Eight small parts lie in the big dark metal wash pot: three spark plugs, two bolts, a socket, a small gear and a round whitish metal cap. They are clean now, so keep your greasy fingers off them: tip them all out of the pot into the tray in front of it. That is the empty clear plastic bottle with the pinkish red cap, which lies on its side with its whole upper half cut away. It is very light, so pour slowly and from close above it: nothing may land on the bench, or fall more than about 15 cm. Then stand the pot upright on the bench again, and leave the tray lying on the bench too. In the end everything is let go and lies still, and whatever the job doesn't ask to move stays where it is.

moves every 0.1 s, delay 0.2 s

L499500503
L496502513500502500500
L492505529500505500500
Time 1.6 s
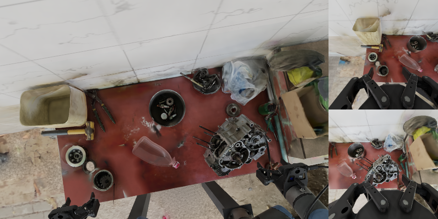C584 R603734222491588546599501517087 L423731190490587548598500520087

L490509547500507500500
L491515563500509500500
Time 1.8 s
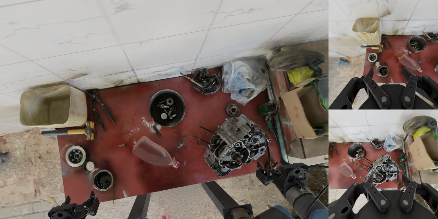C584 R603734222491588546599501517087 L422732192490587548598500519087

L497523578500511500500
L506534590500512500500
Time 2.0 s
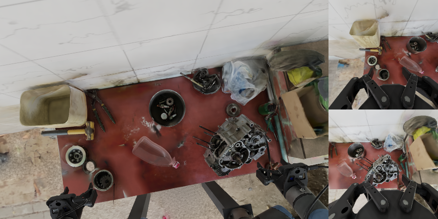C584 R603734222491588546599501517087 L419735205493587549599500513087

L520546600500513500500
L536558605500514500500
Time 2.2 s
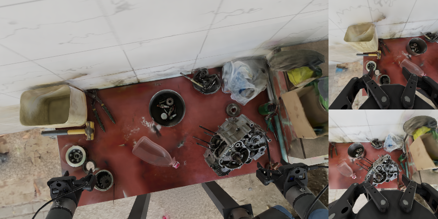C584 R603734222491588546599501517087 L419740221497587549600500505087

L553569605500514500500
L568577599500514500500
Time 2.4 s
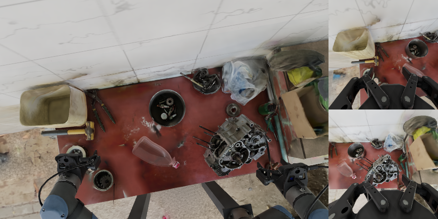C584 R603734222491588546599501517087 L424750240502587549600500496087

L581585589500513500500
L589587574500513500500
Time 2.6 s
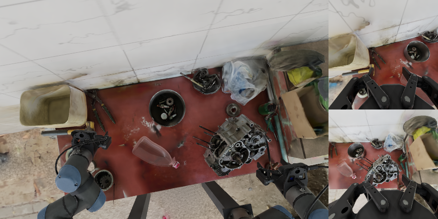C584 R603734222491588546599501517087 L432760255505587549599500489087

L591586558500512500500
L587580544500511500500
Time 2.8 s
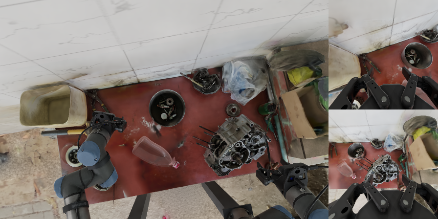C584 R603734222491588546599501517087 L447776271509587549598500481087

L576569530500508500500
L559553518500506500500
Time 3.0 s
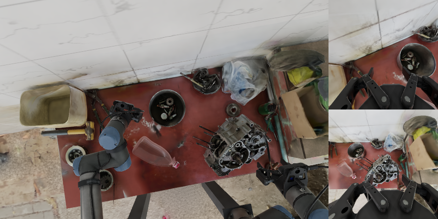C584 R603734222491588546599501517087 L464792282513587548596500473087

L537533509500504500500
L516514504
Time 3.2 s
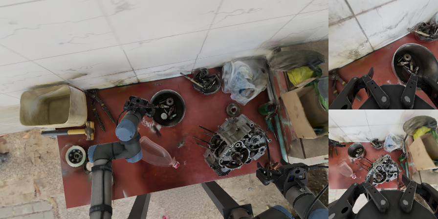C584 R603734222491588546599501517087 L480806288516587547595500468087

L504504502
hold
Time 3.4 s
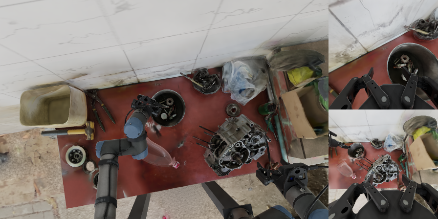C584 R603734222491588546599501517087 L483810289517587547594500466087

hold
hold
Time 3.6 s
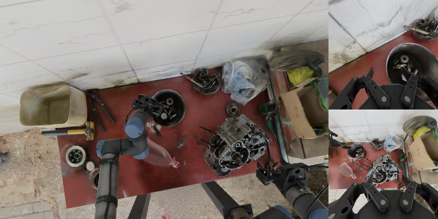C584 R603734222491588546599501517087 L484810289517587547594500466087

L501505501
L501510500
L502514500
L502515499
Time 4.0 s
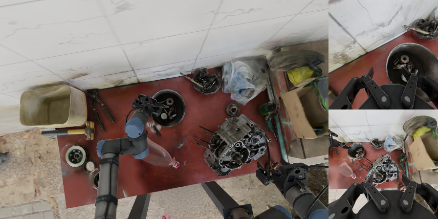C584 R603734222491588546599501517087 L484811289517587547594500466087

L502515499500500500460
L501515499500500500460
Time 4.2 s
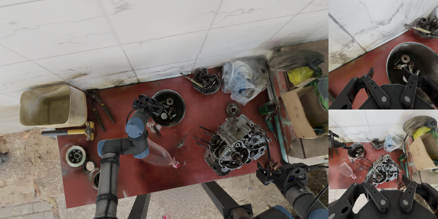C584 R603734222491588546599501517087 L484814289517587547594500466087

L501516499500500500460
L501516499500500500460
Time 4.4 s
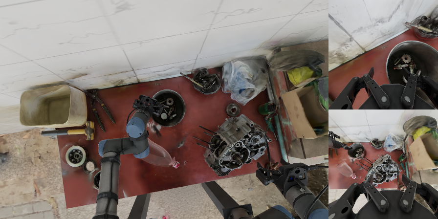C584 R603734222491588546599501517087 L484816289517587547594500466068

L501515499500500500471
L501515499499500500478
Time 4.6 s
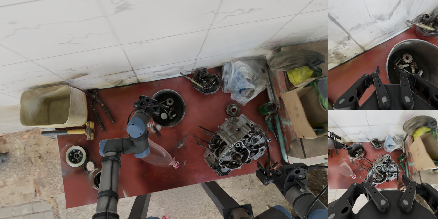C584 R603734222491588546599501517087 L484818289517587547594500466048

L501510499499500500472
L501505499500500500477
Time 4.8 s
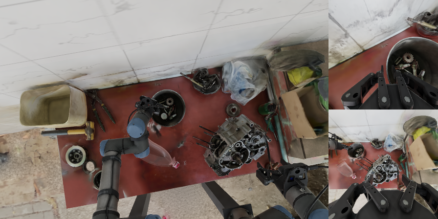C584 R603734222491588546599501517087 L484821289517587547594500466022

L501500500500500500478
L501501499500500500490
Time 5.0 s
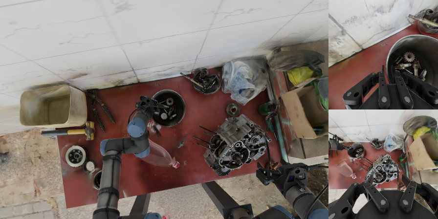C584 R603734222491588546599501517087 L484822289517587547594500466016

L501501499500500500491
L501501499500500500491
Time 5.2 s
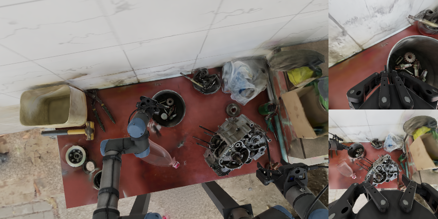C584 R603734222491588546599501517087 L484822289517587547594500466009

L500501499500500500491
hold
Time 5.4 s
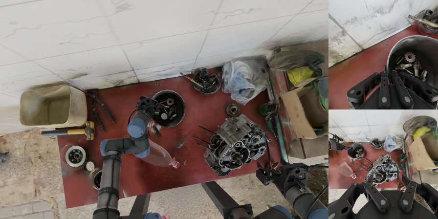C584 R603734222491588546599501517087 L484822289516587547594500466009

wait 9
L500495499
L500489499
L500484500
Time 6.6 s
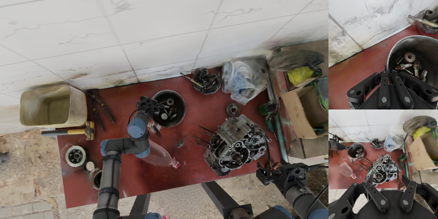C584 R603734222491588546599501517087 L485822289517587547594500466009

L500481502
L500479502
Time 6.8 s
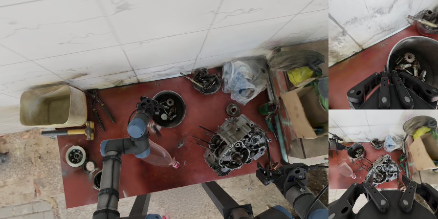C584 R603734222491588546599501517087 L485821289517587546594500466008

L500479502
L500479502
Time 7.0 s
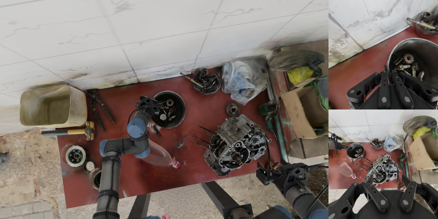C584 R603734222491588546599501517087 L485818289516587546594500466008

L500479502
L500479502
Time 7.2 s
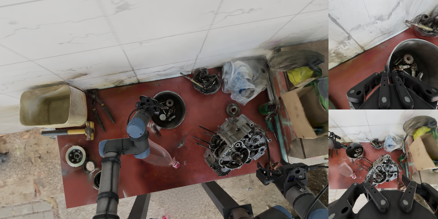C584 R603734222491588546599501517087 L485816289516587546594500466008

L500479502
L500479502
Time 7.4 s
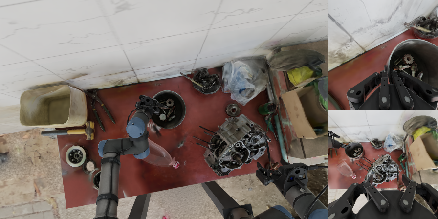C584 R603734222491588546599501517087 L485812288516587546594500466008

L500479502
L500485502
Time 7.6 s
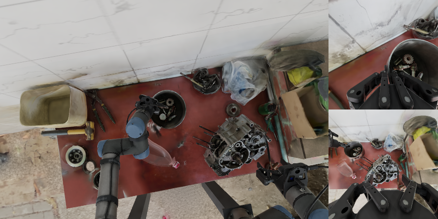C584 R603734222491588546599501517087 L485810289516587546594500466008

L500491502
L500495501
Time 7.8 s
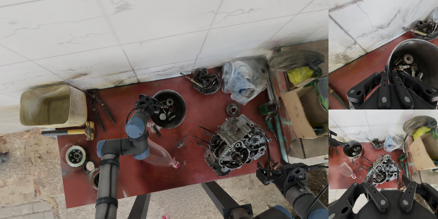C584 R603734222491588546599501517087 L485806289516587546594500466008

L500495501
L500496501
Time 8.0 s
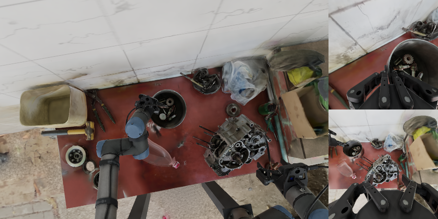C584 R603734222491588546599501517087 L485806289516587546594500466008

L500498501
hold
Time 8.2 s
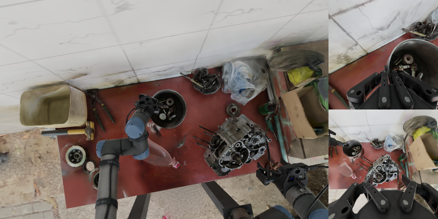C584 R603734222491588546599501517087 L485806289516587547594500466008

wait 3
L499500498499499500492
L495499492496498500492
L491499483492496500492
L486499473488493500492
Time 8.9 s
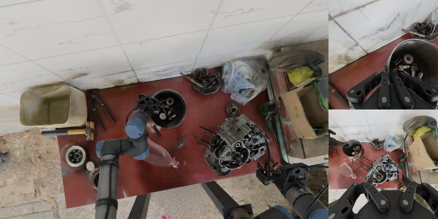C584 R603734222491588546599501517087 L485805288516587547594500467008

L482498464485491500492
L479497453482489500492
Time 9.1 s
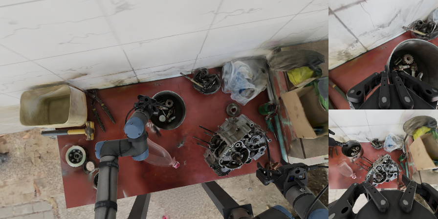C584 R603734222491588546599501517087 L483805285515589542595498469008

L477495444480489501492
L477493436479488502492
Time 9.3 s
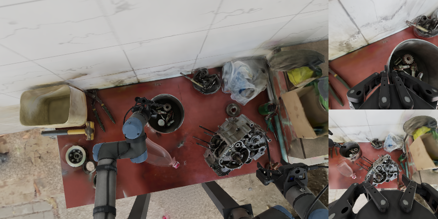C584 R603734222491588546599501517087 L479804276513594531597494477008

L477490429478487503492
L479487423477487503492
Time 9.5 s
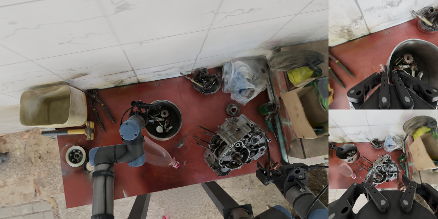C584 R603734222491588546599501517087 L476803268511597523598493483008

L480484419476487503492
L482481418476488503492
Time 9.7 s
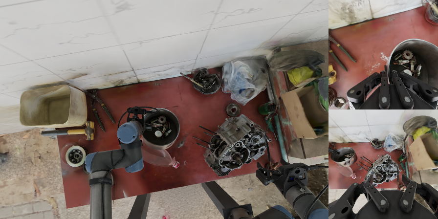C584 R603734222491588546599501517087 L473800254508599510599493493008

L484479419478489504492
L487478422479491504492
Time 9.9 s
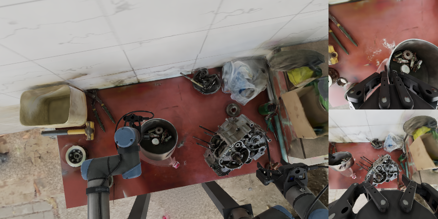C584 R603734222491588546599501517087 L470797240507600495600494502008

L489479427481492504492
L491480436483493504492
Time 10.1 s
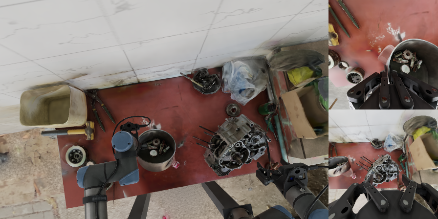C584 R603734222491588546599501517087 L467793225505598482600496509008

L493483446486494504492
L495486459489496503492
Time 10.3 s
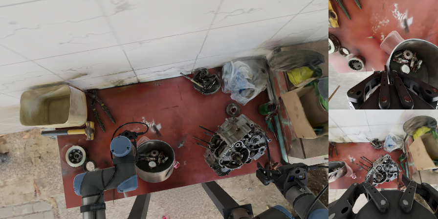C584 R603734222491588546599501517087 L466787209504595468599501516008

L497492474493497501492
L498497488497499500492
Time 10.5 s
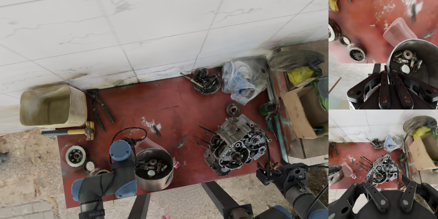C584 R603734222491588546599501517087 L465785203503593463598504518008

L499501496
L500502498
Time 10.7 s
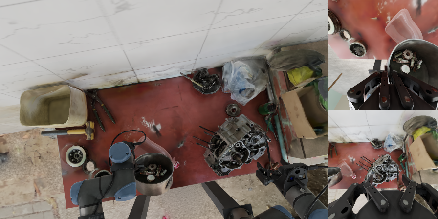C584 R603734222491588546599501517087 L465783199504591460598505520008

L500502498
L500502498
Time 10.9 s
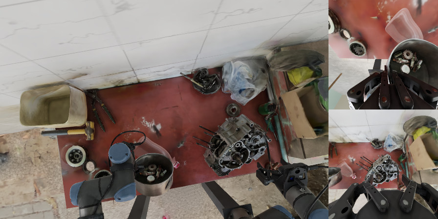C584 R603734222491588546599501517087 L465784198504591459598505519008

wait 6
L499504500493499502492
L499508500487497503492
L500510502485495505492
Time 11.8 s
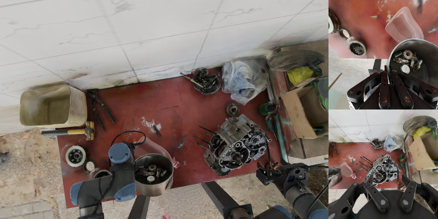C584 R603734222491588546599501517087 L464784198504590457598505519008

L500510503487493505492
L500510504487493505492
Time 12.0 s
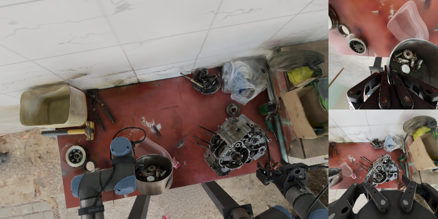C584 R603734222491588546599501517087 L464786198503586450597509521008

L499511504487493503492
L500509505487496501492
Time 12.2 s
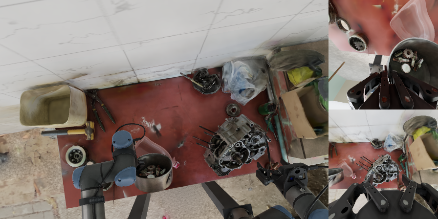C584 R603734222491588546599501517087 L464788198503582443596514524008

L500508507488498500492
L500506509488500499492
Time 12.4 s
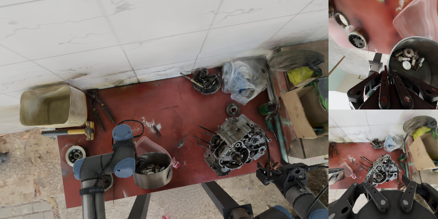C584 R603734222491588546599501517087 L464790199504577436595518527008

L500506508489501498492
L500505507490501498492
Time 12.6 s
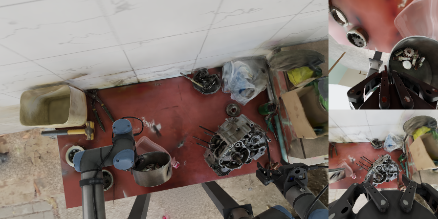C584 R603734222491588546599501517087 L464791200505570429595520526008

L500505507491501498492
L500504508492501498492
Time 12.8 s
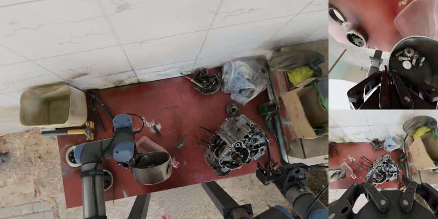C584 R603734222491588546599501517087 L464792201506566425595520524008

L500503508492501498492
L500502507492501498492
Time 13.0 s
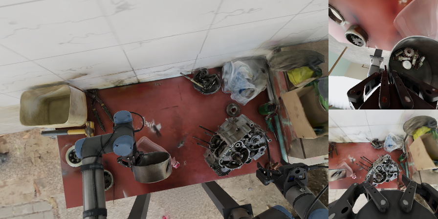C584 R603734222491588546599501517087 L463793203506561421595520523008

L500502507492501499492
L500502506493501499492
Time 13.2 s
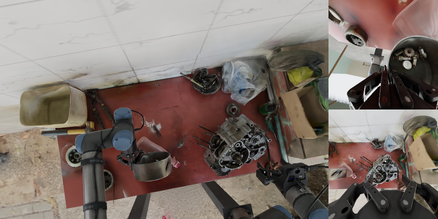C584 R603734222491588546599501517087 L463794204507557418596520521008

L500502506494501499492
L500501505495501499492
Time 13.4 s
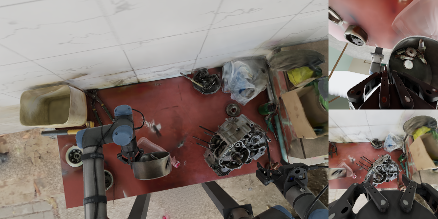C584 R603734222491588546599501517087 L463794205507552415596520520008

L500501505496501499492
L500501504496500499492
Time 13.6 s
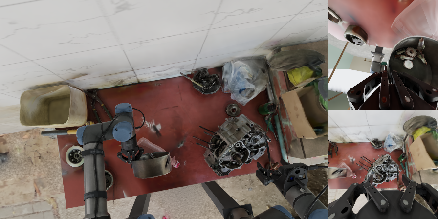C584 R603734222491588546599501517087 L463795206507550413596520519008

L500501504497500499492
L500501503497500499492
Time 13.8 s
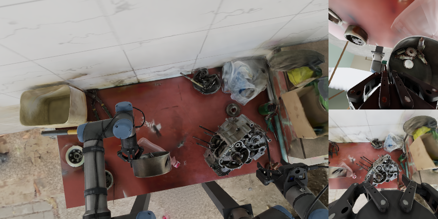C584 R603734222491588546599501517087 L463795207507547412596519518008

L500500503497500499492
L500500503497500499492
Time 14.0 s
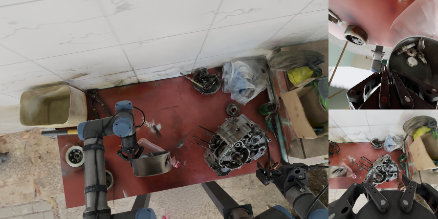C584 R603734222491588546599501517087 L463795208507545411597519517008

L500500504497500499492
L500501504497500499492
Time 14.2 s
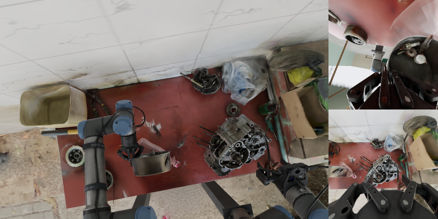C584 R603734222491588546599501517087 L463795208507543410597519517008

L500501504497500500492
L500501503497500500492
